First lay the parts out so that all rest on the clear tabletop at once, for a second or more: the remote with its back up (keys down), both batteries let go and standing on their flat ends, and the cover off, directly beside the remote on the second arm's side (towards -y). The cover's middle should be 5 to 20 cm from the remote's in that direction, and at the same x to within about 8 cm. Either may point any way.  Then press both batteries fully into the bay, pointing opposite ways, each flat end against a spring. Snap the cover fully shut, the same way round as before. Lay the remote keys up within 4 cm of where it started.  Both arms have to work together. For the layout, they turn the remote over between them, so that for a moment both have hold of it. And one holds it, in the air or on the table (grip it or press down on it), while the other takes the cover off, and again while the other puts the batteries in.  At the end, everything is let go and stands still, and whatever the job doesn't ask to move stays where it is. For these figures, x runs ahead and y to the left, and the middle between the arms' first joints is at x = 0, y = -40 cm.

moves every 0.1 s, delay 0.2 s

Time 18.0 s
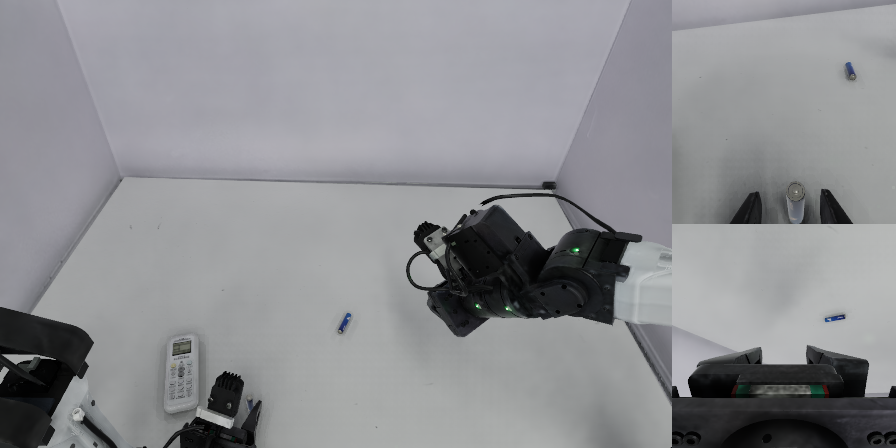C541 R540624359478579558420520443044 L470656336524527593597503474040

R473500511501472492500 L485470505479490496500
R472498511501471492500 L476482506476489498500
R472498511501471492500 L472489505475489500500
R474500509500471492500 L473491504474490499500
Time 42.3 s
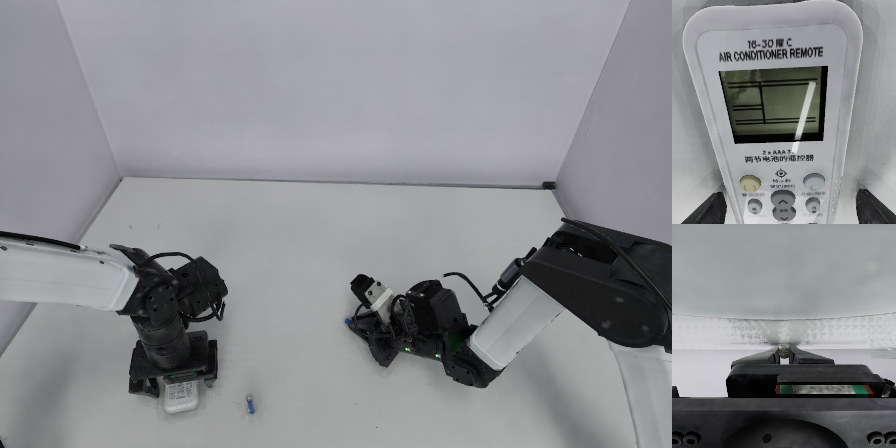C541 R510662375429548551441499419009 L442665343499600500598501521076

R503445498495505498500
R495437501494508502500
R488437504491512505500
R486442503488515506500
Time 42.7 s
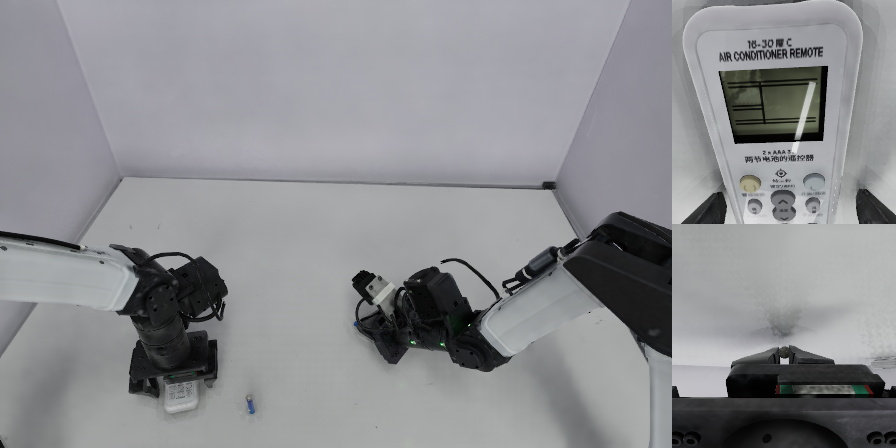C541 R514659372437562547439498421009 L442665343499600500598501521076

R488448501486517506500
R489452500485518506500
R488453498485519507500
R486453497486519507500
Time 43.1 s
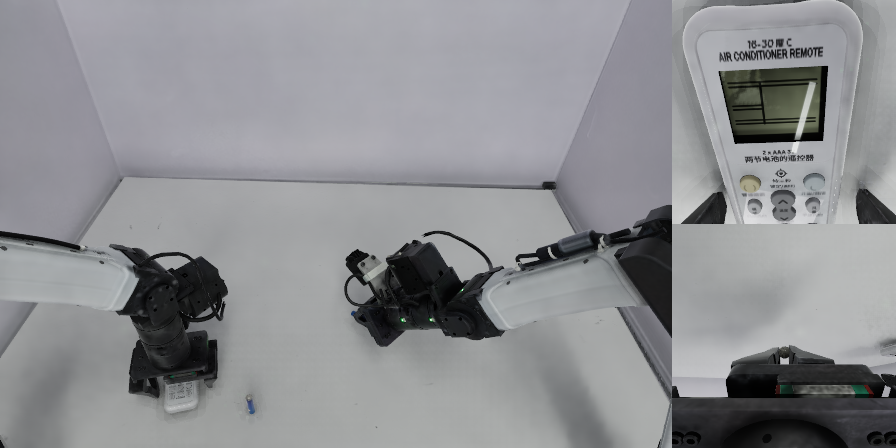C541 R512652372446572544429490430009 L442665343499600500598501521076

R484455496487519508500
R483457495487518508500
R483463494487518507500
R483469494486518506500
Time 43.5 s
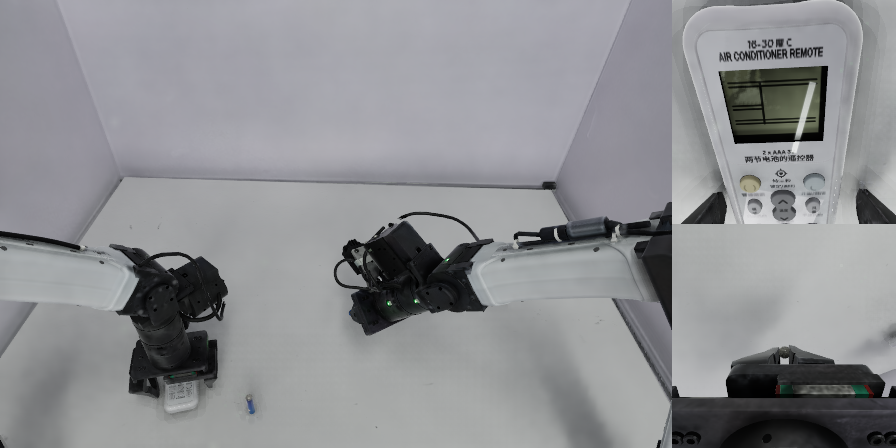C541 R510647369456582537419481445009 L442665343499600500598501521076

R482476492486518505500
R482480491485518505500
R482481491485519505500
R481480491485519506500
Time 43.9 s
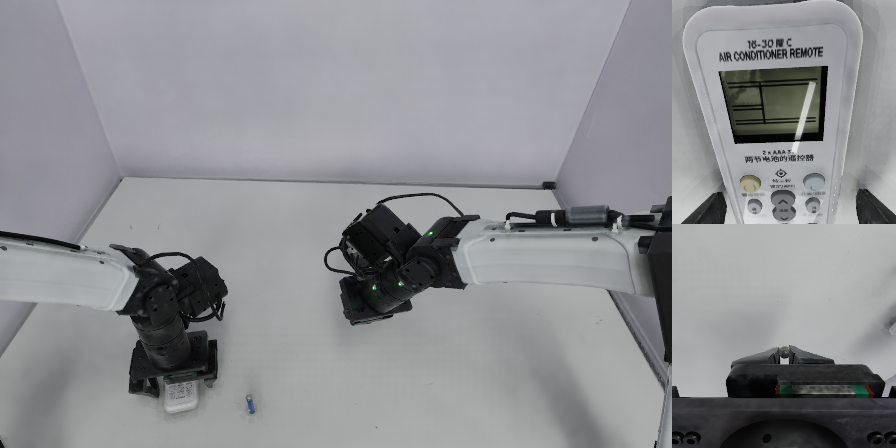C541 R507643365463588529411476462009 L442665343499600500598501521076

R479480490485518507500
R478481488485518507500
R477482487484518507500
R476484487483518507500
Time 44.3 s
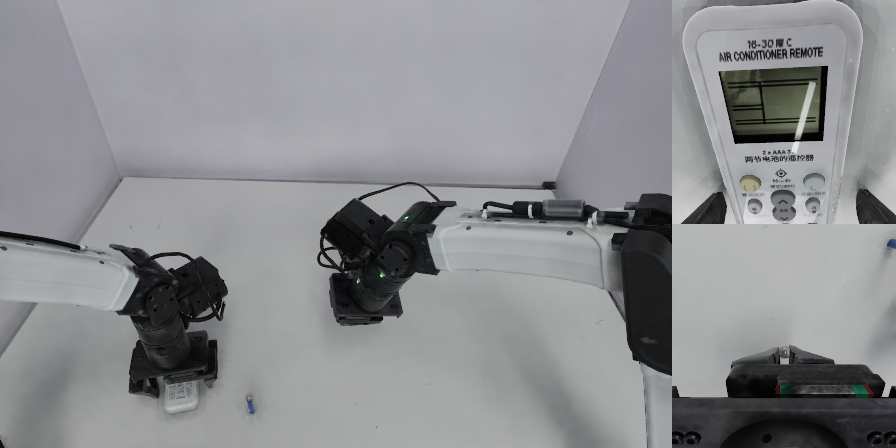C541 R505643362472594519405475481009 L442665343499600500598501521076

R476486487482518507500
R476489486481519506500
R477491486480519506500
R477494485480520506500
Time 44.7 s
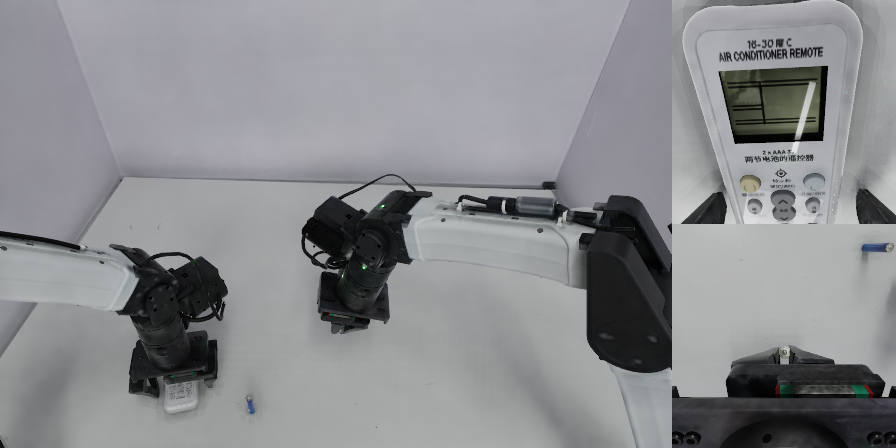C541 R502644358477597507403477502009 L442665343499600500598501521076

R479496487479520506500
R480497489479520506500
R480498492479520506500
R482499495479521506500
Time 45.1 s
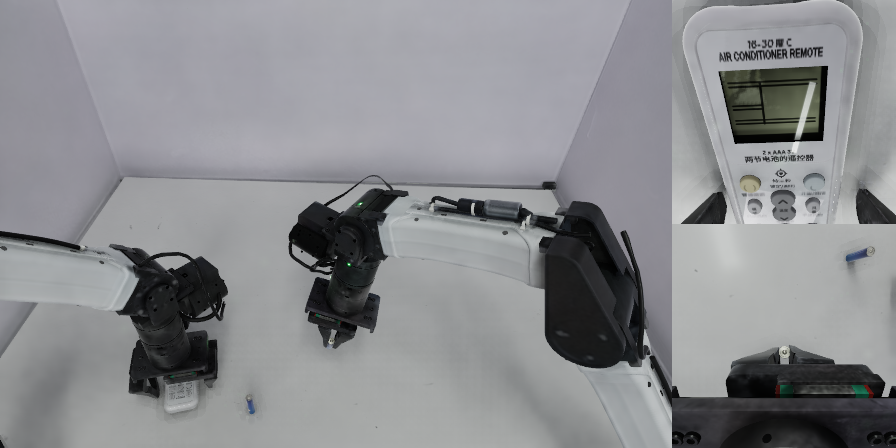C541 R500648354480598490404483523009 L442665343499600500598501521076

R483499497481520506500
R485497501483519506500
R485494504486517506500
R484488505491512508500
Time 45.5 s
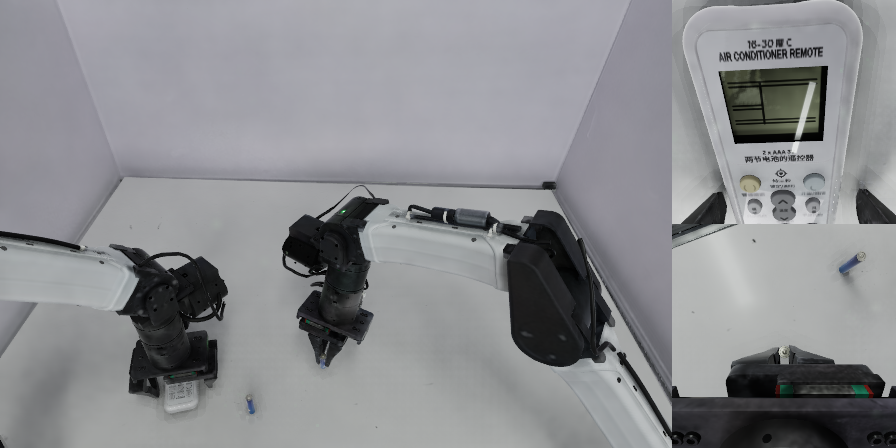C541 R498654350481595474409493541009 L442665343499600500598501521076

R484487505493511508500
R485488505493511508500
R484490506492511507500
R485493507491512507500
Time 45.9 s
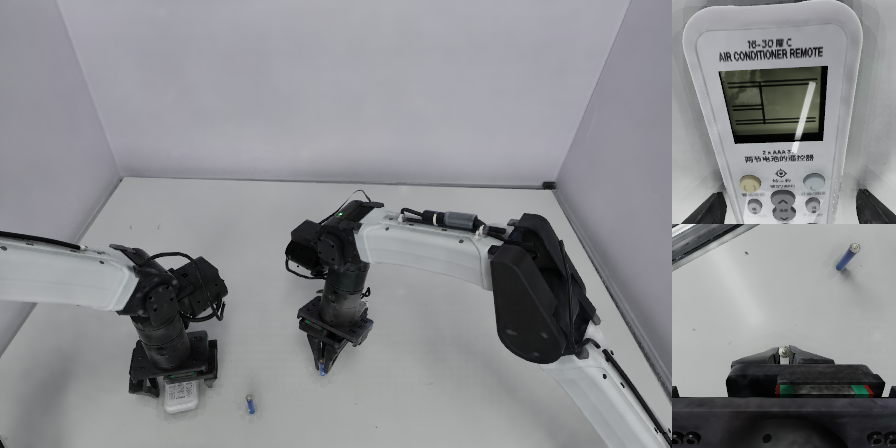C541 R497656349480592465414500550009 L442665343499600500598501521076

R486491507493510507500
R487488506496508508500
R486484507499506508500
R486483508500505509500
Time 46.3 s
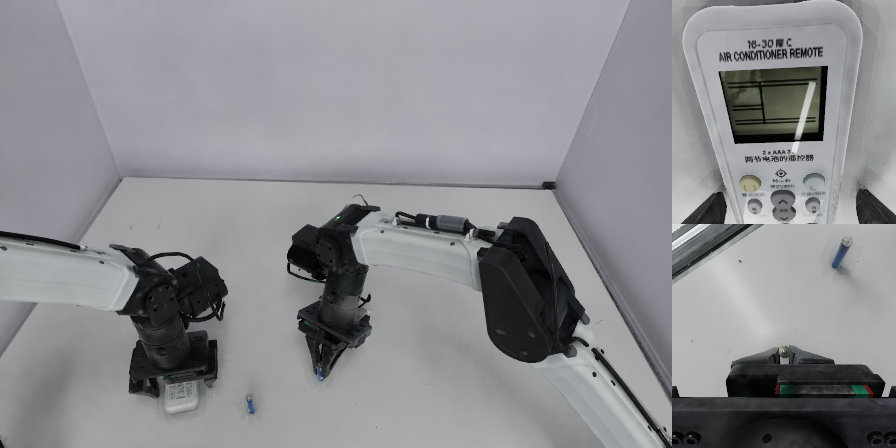C541 R497659348479589459418507556009 L442665343499600500598501521076

R486483509501504509500
R487483509501503509500
R488484509502503508500
R489486509503502507500
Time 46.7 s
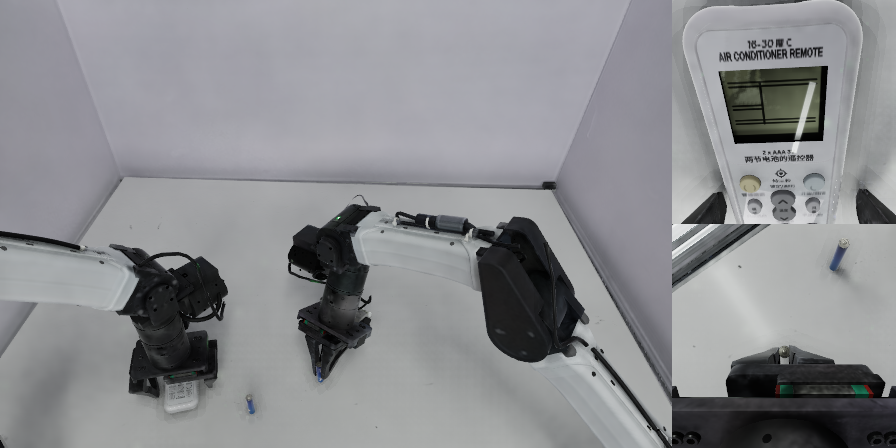C541 R497658348477587457419508558009 L442665343499600500598501521076

R492489506503501505500
R494490504503500504500
R496490503502500503500
R498491501
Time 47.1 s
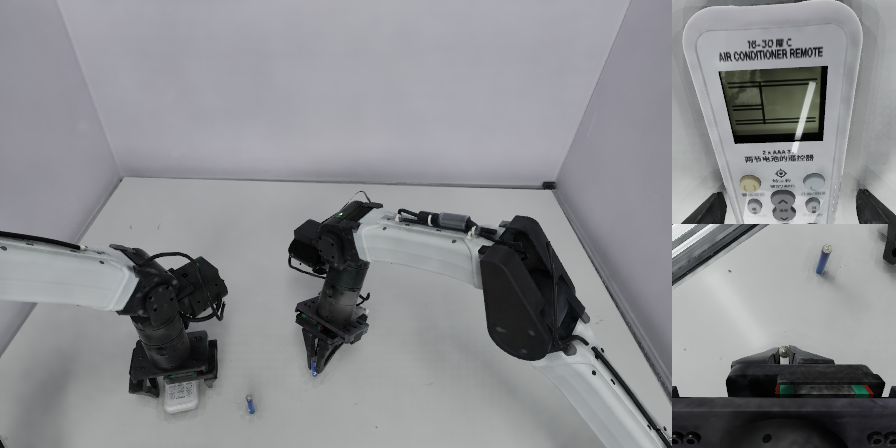C541 R494657349473586458420504560009 L442665343499600500598501521076

R499492501
R500494500
R501498500
R501502499
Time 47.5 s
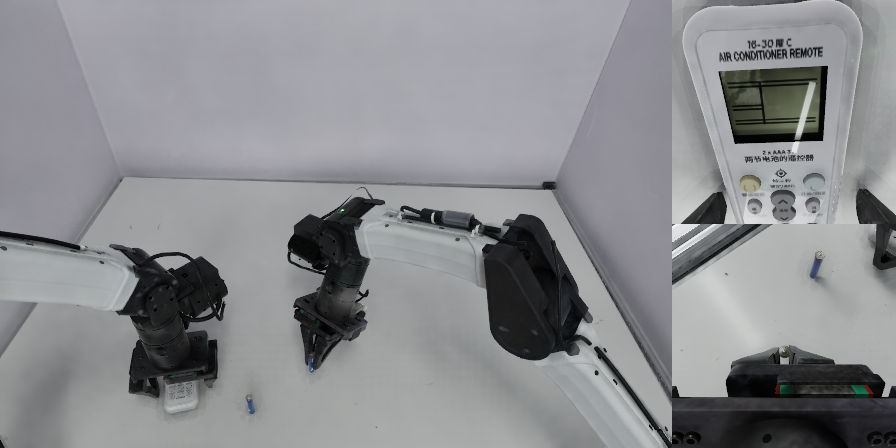C541 R493655350470586459420501560009 L442665343499600500598501521076

R502503499
R502503499
R502503499
R502503499
R502503499
R502503499
R502503499
R502503499
R501510499
R501516499
R501520499
R502519499
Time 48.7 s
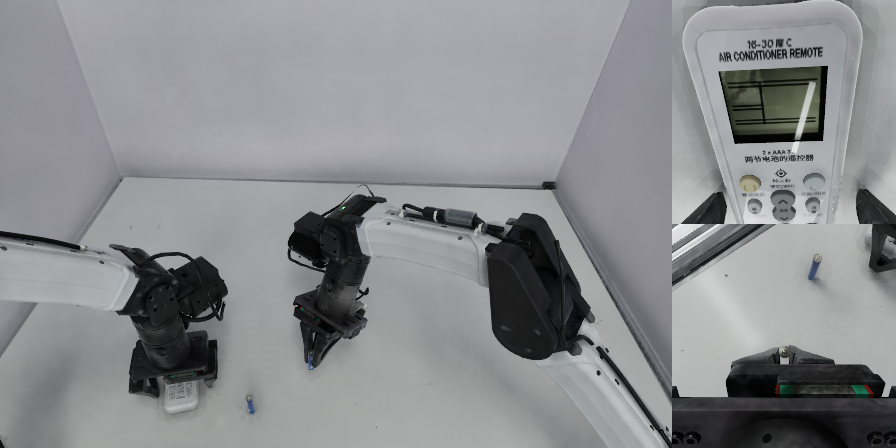C541 R493654350470586460420500560009 L442665343499600500598501521076

R501518500
R501518500
R501519499
R502521499
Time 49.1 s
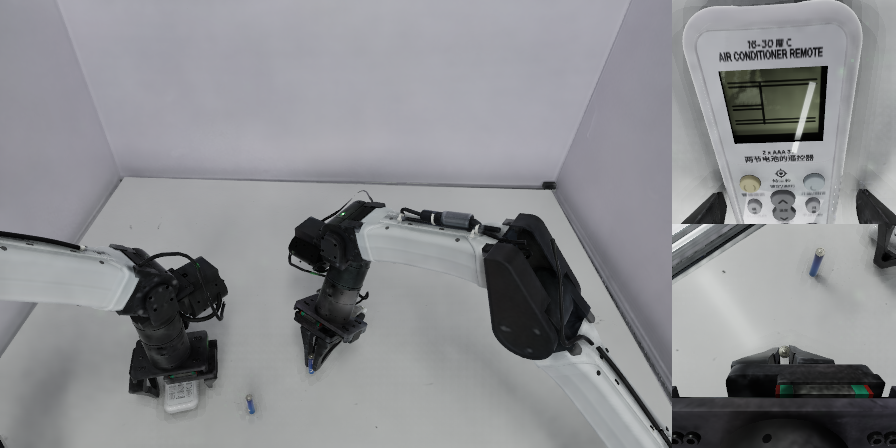C541 R493657350470586460420500560009 L442665343499600500598501521076

R501521499
R502522499
R502520499
R503519498
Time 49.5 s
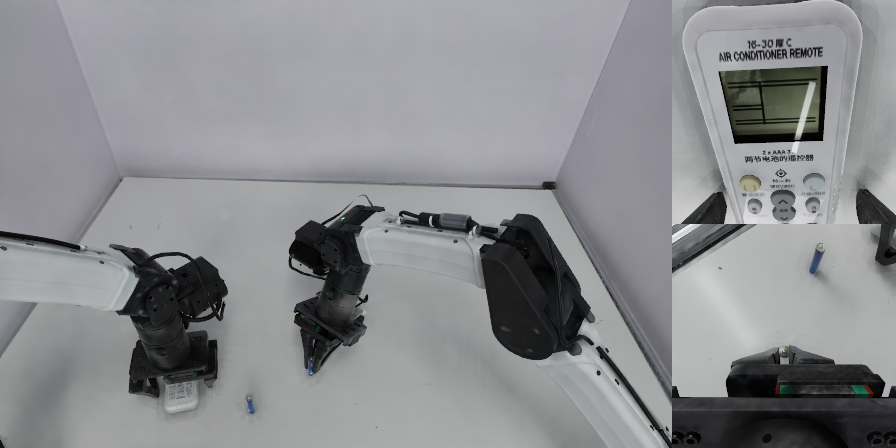C541 R493659350469586460420499560009 L442665343499600500598501521076

R503517498
R503517498
R504517498498500497500
R503516498499500497500
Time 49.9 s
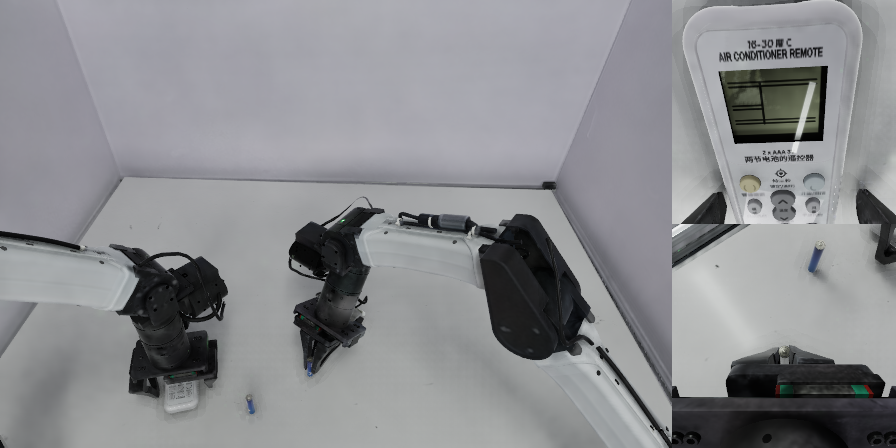C541 R493660350468586461420498560009 L442665343499600500598501521076

R504516497498500497500
R504515498499500497500
R502510498
R502508499
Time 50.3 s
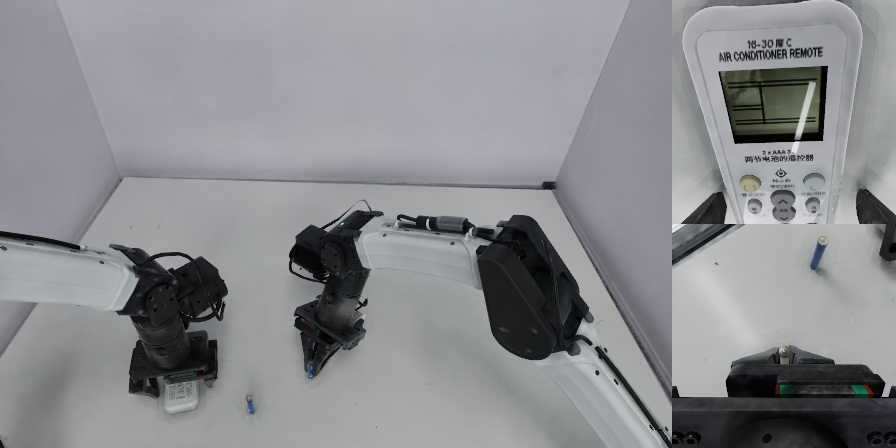C541 R493661350469586460420499560009 L442665343499600500598501521076

R502508499
R503508499
R502507498
R503507499
R503507499
R503507500
R503507499
R503507499
R503507499
R502505499500500499500
R500503499
R500503500500500500526
R501503500501500499525
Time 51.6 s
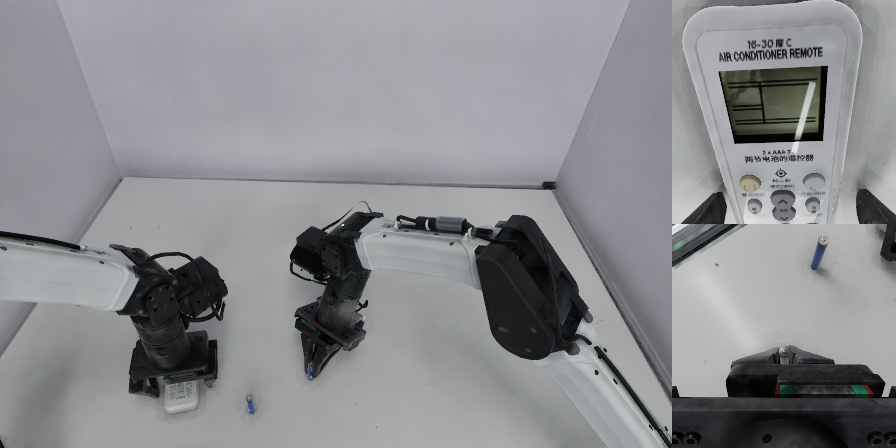C541 R493662350468585459420499561009 L442665343499600500598501521076

R500501500501500500519
R499497499
R499497499
R500497498
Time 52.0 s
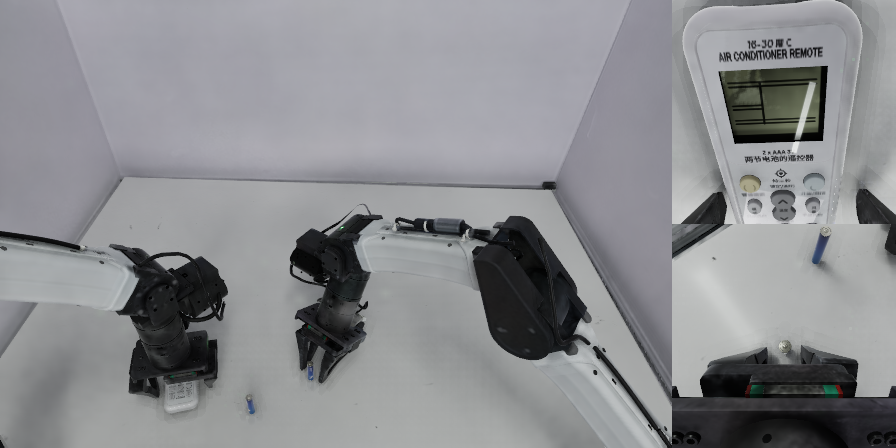C541 R493663350469587460420499560033 L442665343499600500598501521076

R499496498 L500500500500500500466
R499496498 L500500500500500500466
R499496498 L500500500500500500477
R499496498 L500500500500500500493
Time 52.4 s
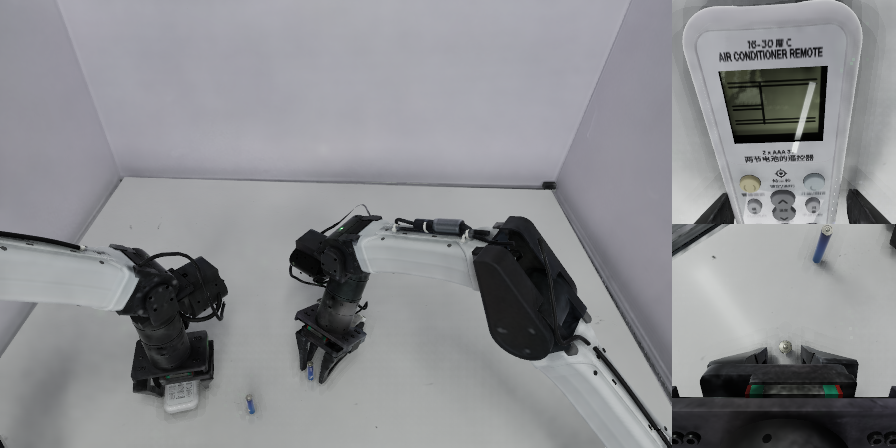C541 R493663350470587461420499560033 L442665343499600500598501521058

R499496498 L500500500500500500493
R499496498 L500500500500500500493
R499496498
R499496498
R499481497
R499467497
R499455499501500505540 L500485500
R500443500503499508540 L500470500
R498437503508498517532 L503456501500500497490
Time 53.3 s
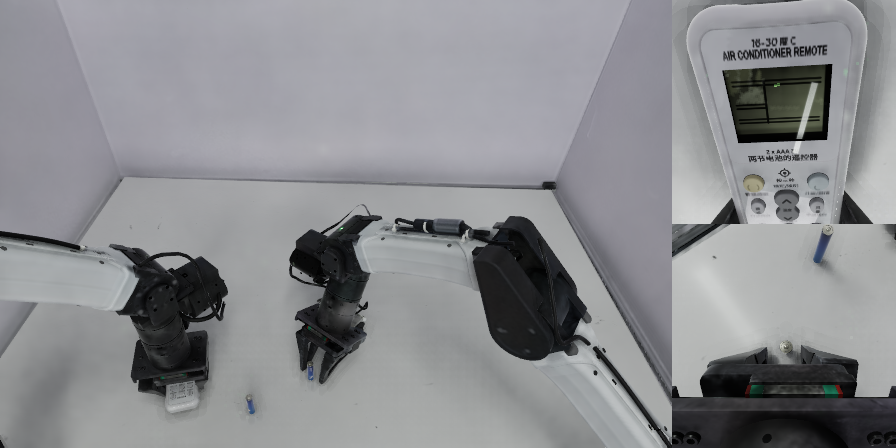C541 R494663350471587460420501560040 L442665343499600500598501521050

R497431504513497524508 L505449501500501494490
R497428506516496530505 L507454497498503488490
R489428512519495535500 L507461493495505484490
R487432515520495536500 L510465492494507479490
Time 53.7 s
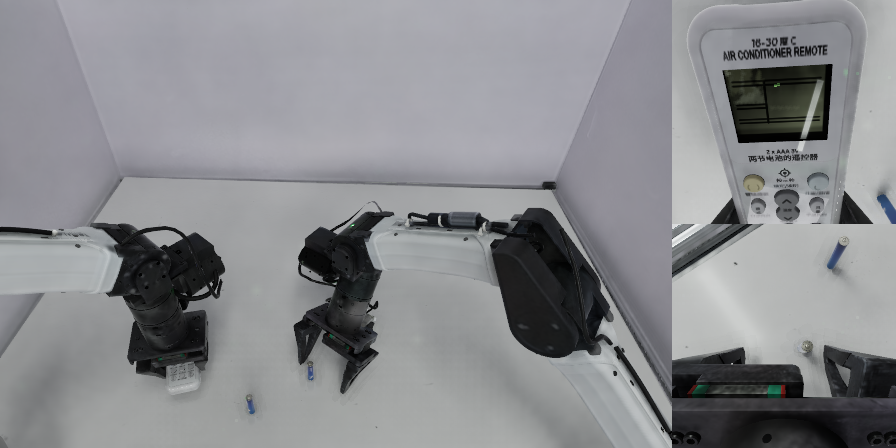C541 R498658348469587461420498560079 L444653345503600504598496520050

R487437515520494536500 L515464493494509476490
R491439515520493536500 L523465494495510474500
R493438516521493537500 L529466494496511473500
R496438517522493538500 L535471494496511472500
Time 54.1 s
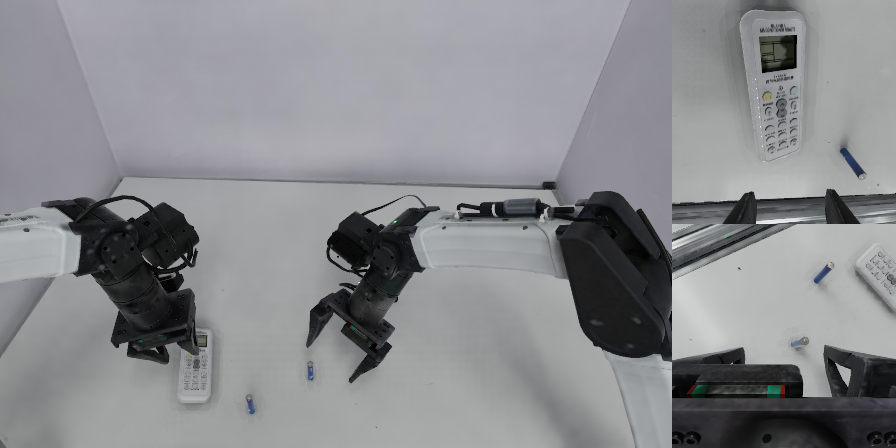C541 R501650349451582471422474557080 L446643345521598500596479517040

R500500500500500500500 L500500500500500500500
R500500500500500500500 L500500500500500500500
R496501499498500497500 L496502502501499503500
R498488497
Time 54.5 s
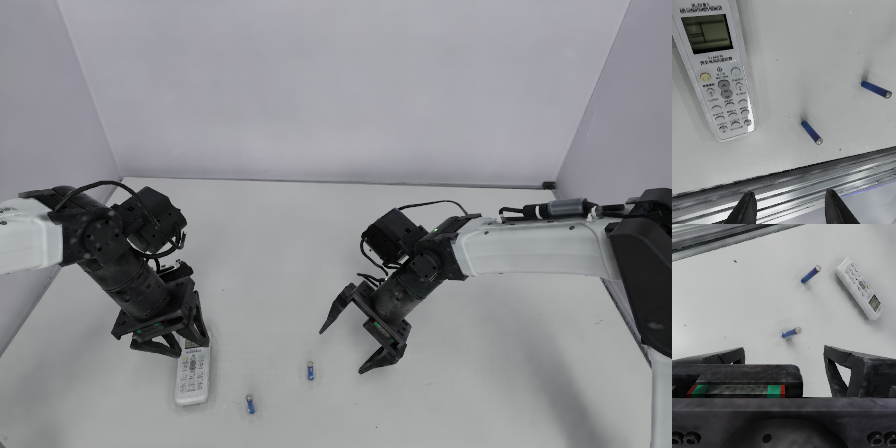C541 R505649351440577477427459554080 L451637343535593496593465512039

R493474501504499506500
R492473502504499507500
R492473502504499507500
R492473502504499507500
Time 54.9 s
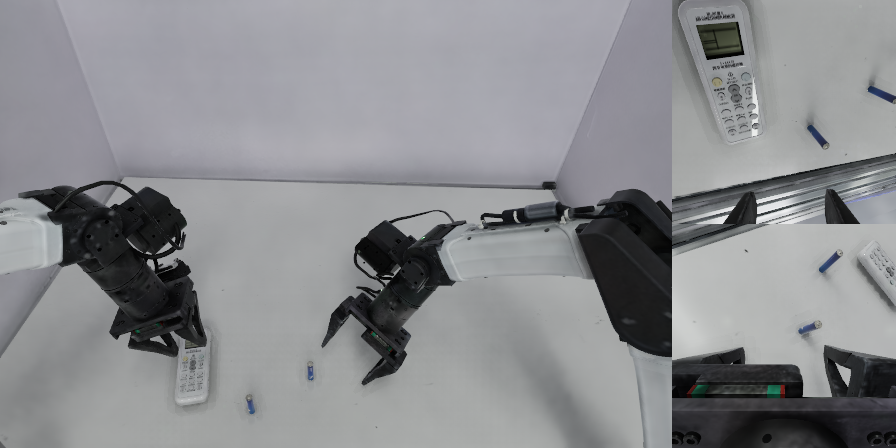C541 R506654350445579474425465556080 L450637344534594497593467513039

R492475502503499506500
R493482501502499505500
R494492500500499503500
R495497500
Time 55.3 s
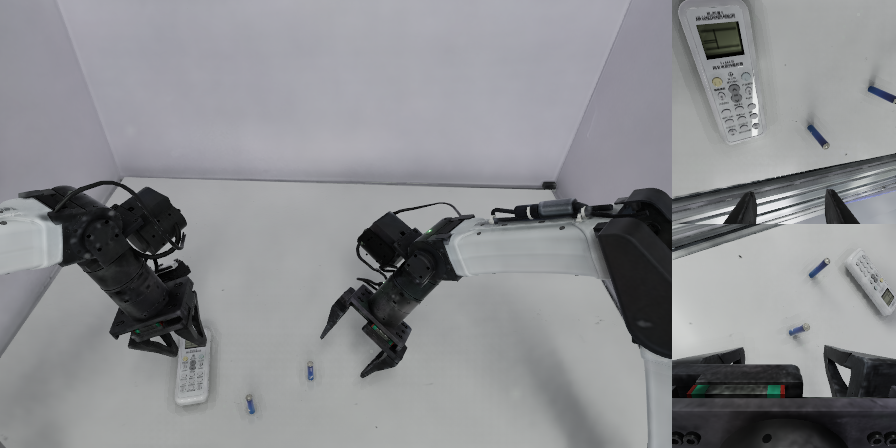C541 R505649351442578477426461555080 L450637344534594497593467513039

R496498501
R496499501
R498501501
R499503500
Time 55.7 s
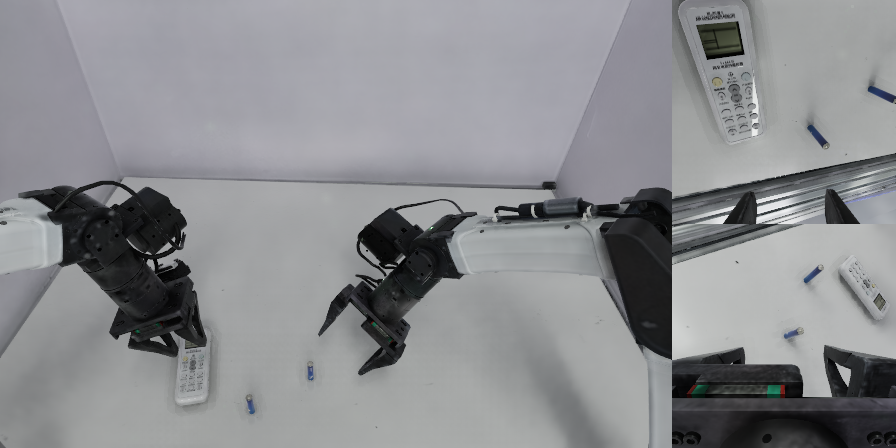C541 R504647351440576477427459554080 L450637344534594497593467513039

R500504500
R500504500
R501504500
R501504500
R501505500
R502489500 L497507503500499507537
R502473500 L494515505501498513537
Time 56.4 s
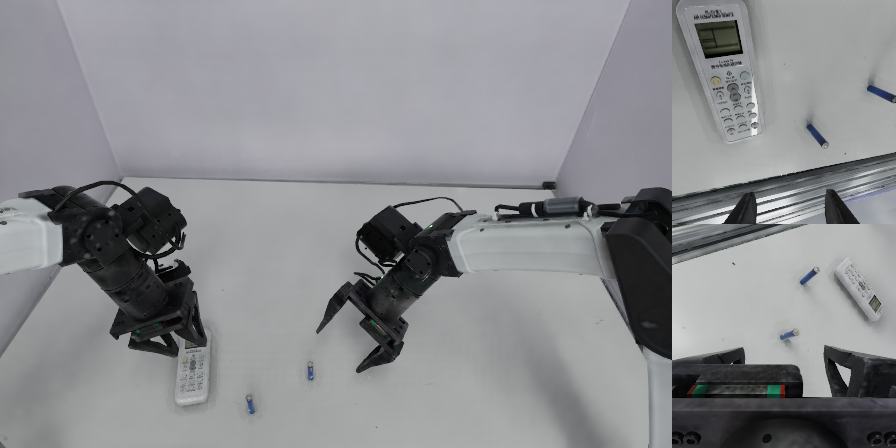C541 R504647351439576477427458554080 L450637343534594497593466513039

R502471500 L493515506501498513524
R504468500503499504500 L490519506502497518500
R508468498506498508500 L487520509503497521500
R511466499510497515500 L486523510504496524500
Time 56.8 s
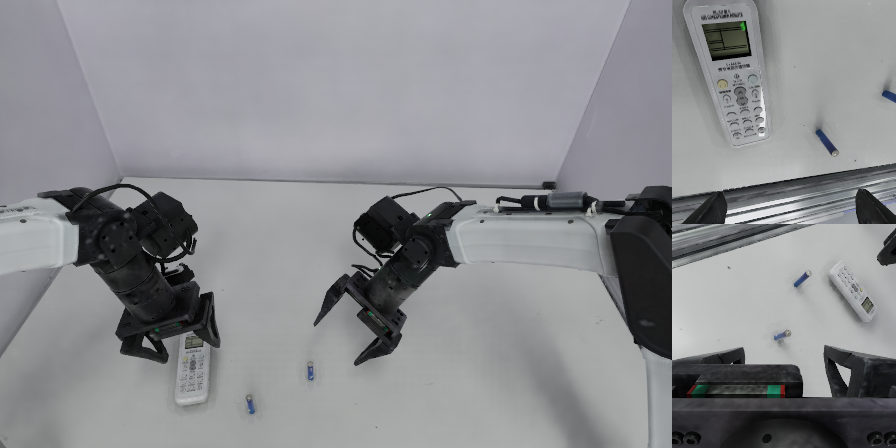C541 R503643352440576476427459554080 L450641344527596495595474513076

R513466501513497520500 L485527509504496526500
R514473504515496523500 L486519507504496521500
R514478512517496525500 L488510507504497514500
R513481516518495527500 L490502507505498508500
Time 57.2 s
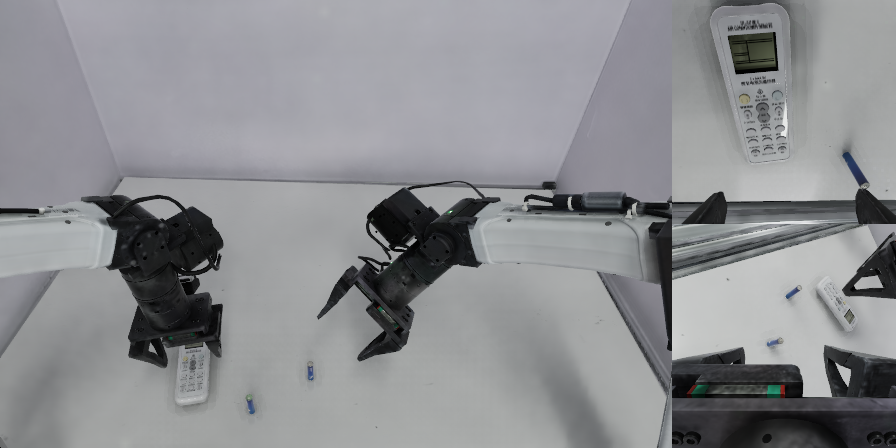C541 R505635350432571479430449550080 L448648345509599496599492515076

R513482516519495528500 L491499506504498505500
R513480515520494529500 L492499504503499505500
R513478514522494529500 L493500503503499504500
R513477514523494529500 L494499502502499503500
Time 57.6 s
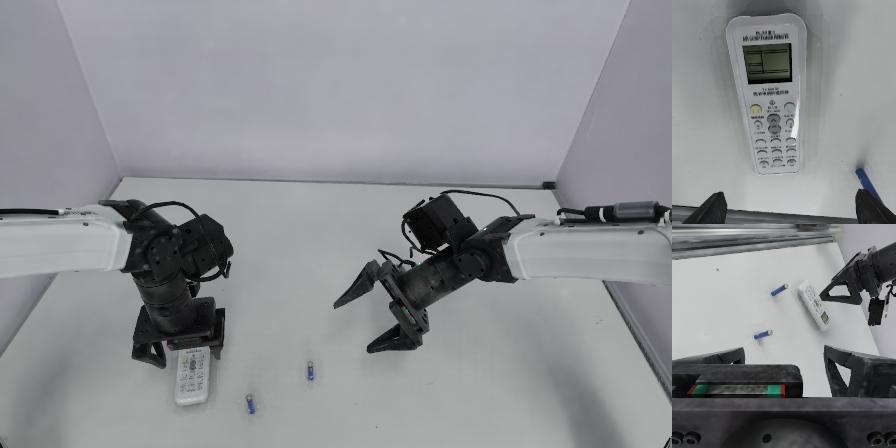C541 R509634353420557484442431544080 L447649346503600497599498516076

R514476513523494529500 L496499502
R515477513524494530500 L498499500
R516477512524494530500
R516479511523494528500
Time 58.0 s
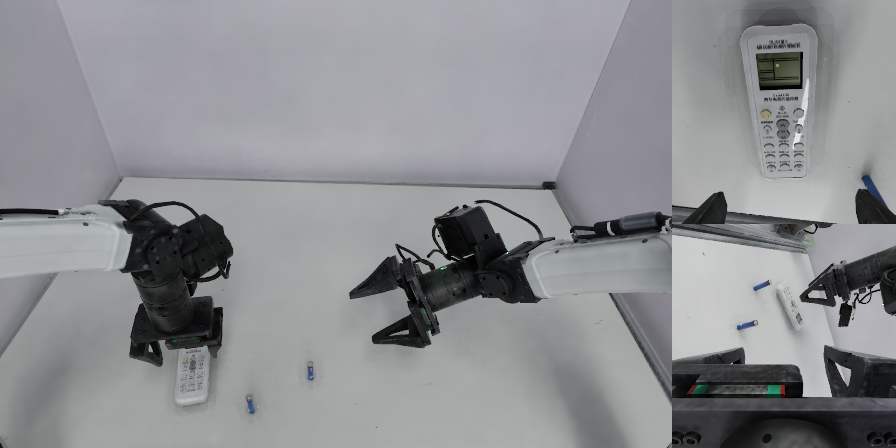C541 R513633357409539487459415533080 L446649347500600499599500517076

R514484508520495524500
R513488506516496520500
R510489502513497515500
R511489502512498514500
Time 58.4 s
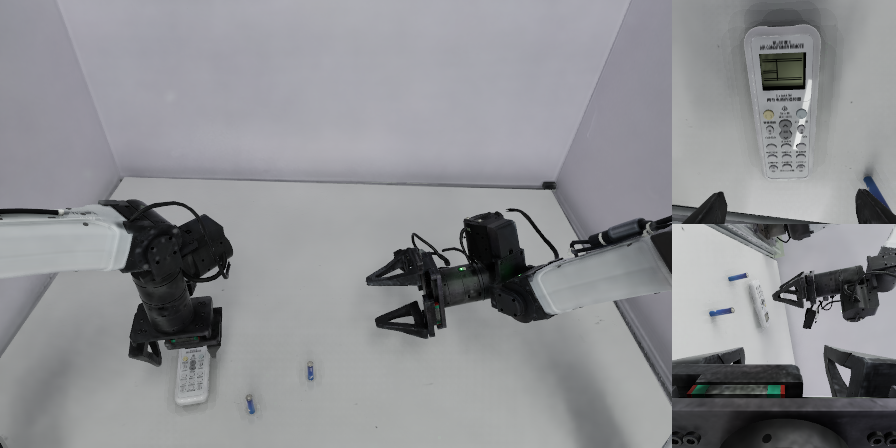C541 R517630361402519488480404517080 L445649347499600499599501517076

R512490502511498513500
R514494503510499513500
R515496503510500513500
R513495501508500510500
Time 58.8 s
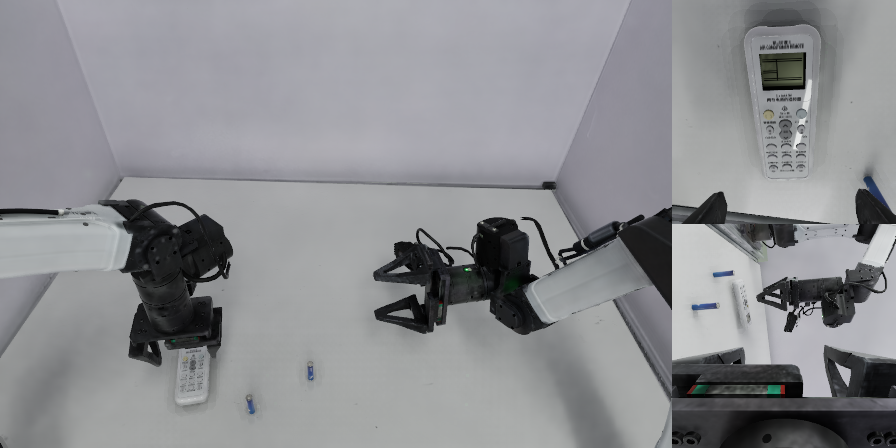C541 R518628362401507486492401508080 L445649347499600499599501517076

R511492499507501507500
R509491498506501505500
R508494499505502503500
R508497500503503502500
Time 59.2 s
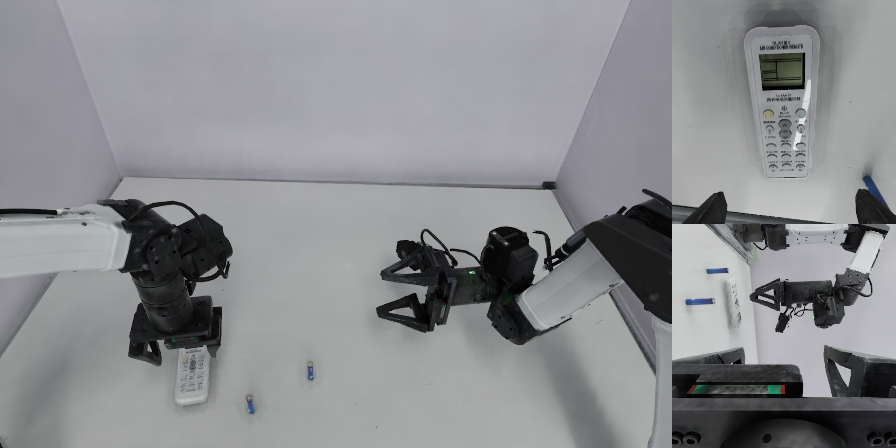C541 R519628363401499484500400504080 L445649347499600500599501517076

R507500501502503501500
R506500501501503500500
R504500501
R502499501
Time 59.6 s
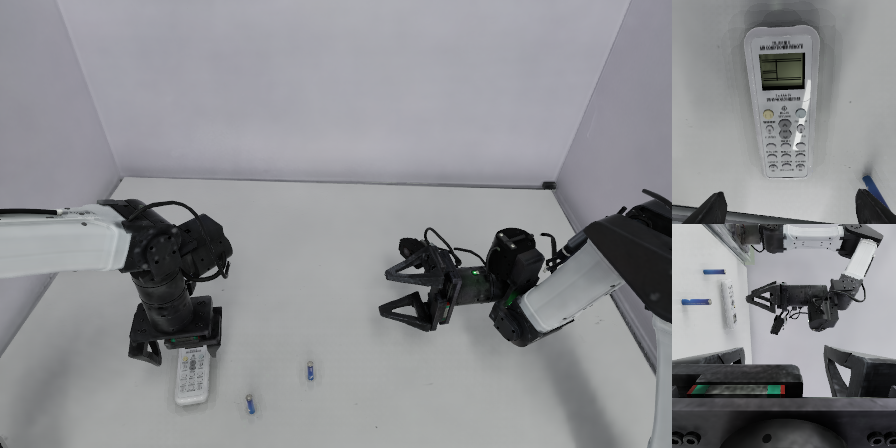C541 R520627362401498483502400502080 L445649347499600500599501517076

R500497501
R500496502
R500496501
R500497501
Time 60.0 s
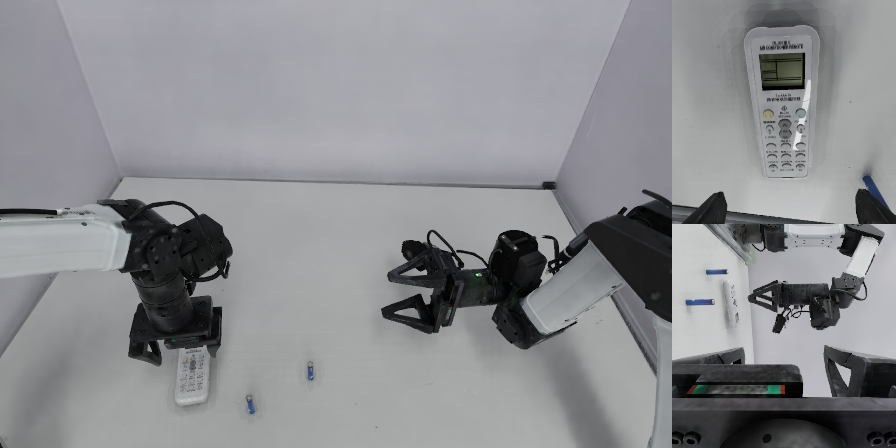C541 R521628362401498484501400503080 L445649347499600500599501517076

R500498501
hold
hold
hold
